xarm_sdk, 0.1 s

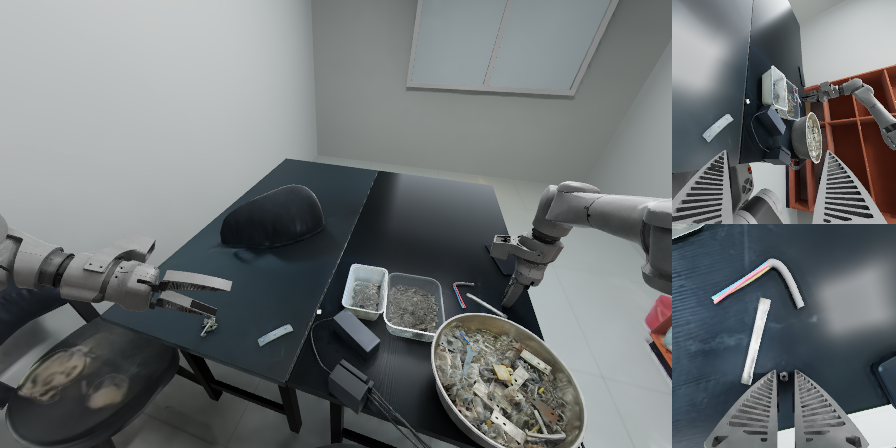R 567 -484 15, 0 0 -100, 85 -53 0, 20. L 407 262 218, 13 -87 -48, -17 -50 85, 119. Base. Camera 52 23 669, 81 0 -59, 0 -100 0
right.set_servo_cartesian([566.8, -484.1, 14.8, -179.8, 0.1, 58.1])
right.set_gripper_position(139)
left.set_servo_cartesian([406.8, 262.5, 218.1, 119.6, -12.3, 1.5])
left.set_gripper_position(844)
base.move(0.0, 0.0, 0.0)

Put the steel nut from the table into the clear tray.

right.set_servo_cartesian([566.8, -484.1, 14.8, -179.9, 0.2, 58.3])
right.set_gripper_position(85)
